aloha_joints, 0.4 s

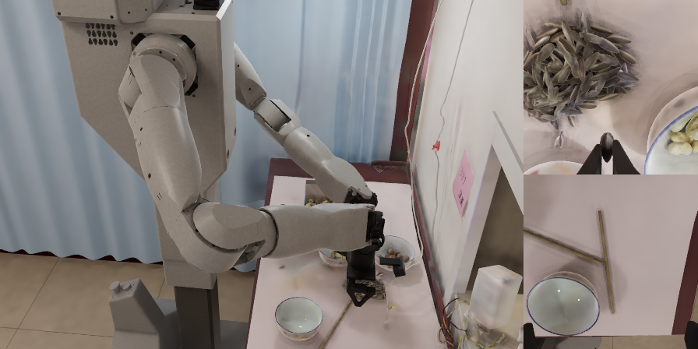R joints -62 -63 90 101 -140 -43 -59, 502 -298 285, 0 1 -100, -1 -100 -1, 89. L joints 29 19 -59 -73 -53 12 75, 524 22 104, 2 -1 -100, -85 53 -2, 7. Torso joints -63. Base. Head 0 62. Camera 389 -1318 1314, -10 82 -56, 99 13 0
[0.505, 0.333, -1.027, -1.275, -0.919, 0.209, 1.304, 0.08, -1.084, -1.091, 1.575, 1.771, -2.436, -0.749, -1.036, 0.99, -0.063, 0.000, 0.000, 0.000, 0.000, 1.078]

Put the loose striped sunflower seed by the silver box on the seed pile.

[0.575, 0.231, -1.052, -1.064, -0.926, 0.091, 1.209, 0.05, -1.084, -1.091, 1.575, 1.771, -2.436, -0.749, -1.036, 0.99, -0.063, 0.000, 0.000, 0.000, 0.000, 1.078]
